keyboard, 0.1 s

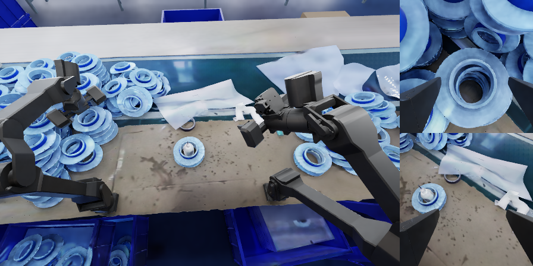R 158 428 296, -46 72 52, 75 0 66, 85. L -465 522 400, -44 83 33, 63 2 78, 85. Camera 668, 0 87 50, 100 0 0

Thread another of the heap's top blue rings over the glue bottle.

R> x1 L> a1 f5
